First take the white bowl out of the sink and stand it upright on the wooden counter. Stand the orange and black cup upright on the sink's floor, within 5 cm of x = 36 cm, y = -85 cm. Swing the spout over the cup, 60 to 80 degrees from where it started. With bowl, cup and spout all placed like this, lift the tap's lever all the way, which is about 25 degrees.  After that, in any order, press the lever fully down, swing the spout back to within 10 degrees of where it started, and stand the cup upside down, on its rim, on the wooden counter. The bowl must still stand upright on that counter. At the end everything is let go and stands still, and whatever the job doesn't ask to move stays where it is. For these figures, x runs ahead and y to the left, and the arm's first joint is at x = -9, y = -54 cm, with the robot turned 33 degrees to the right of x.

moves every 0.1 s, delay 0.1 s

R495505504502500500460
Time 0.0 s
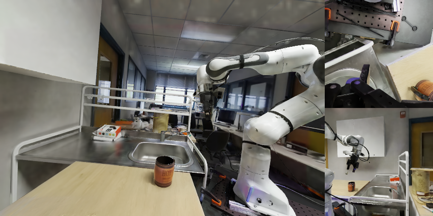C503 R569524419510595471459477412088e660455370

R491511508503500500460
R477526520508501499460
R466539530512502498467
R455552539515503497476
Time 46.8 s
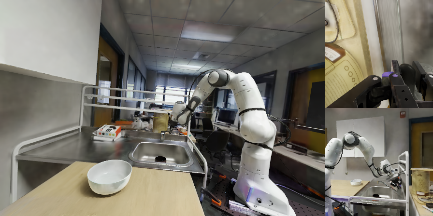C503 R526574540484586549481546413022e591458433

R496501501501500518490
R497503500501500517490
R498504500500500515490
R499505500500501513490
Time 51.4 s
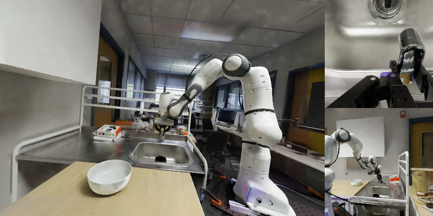C503 R506567487501593536400499505026e591447409

R506506496497498499474
R506506496498498499490
R506506496498498499490
R506506496
R506506496
R506506496
R506506496
R506507496
R506506496
R506506496
R506506496
R506506496
R506506496
R510506496498496499490
R514506496498494499490
R526506497498487499490
R539506498498481499490
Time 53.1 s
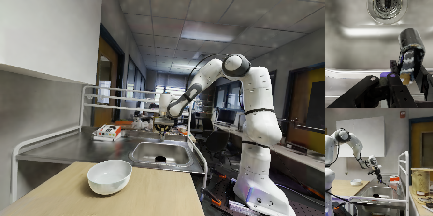C503 R506567487500593536400499504026e592447409

R556506502498472498490
R569506507498465498490
R578506515499460498490
R577506521500460499490
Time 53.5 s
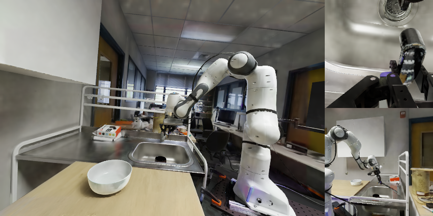C503 R517567488493594533402499481026e600444407

R562506520501469499490
R554506523501472500490
R542506521501478499490
R542506524501477499490
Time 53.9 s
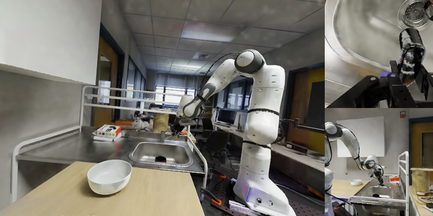C503 R534567494482594528414499449026e610442405

R537507522501480500490
R538507527501478500490
R532507525501481500490
R534507530501478499490
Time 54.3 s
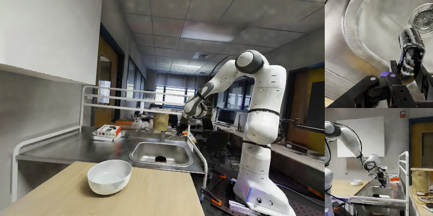C503 R543567499476594524425498434026e612442406

R529507526501481499490
R530507532500478498490
R531507537500475498490
R529507538499475498490
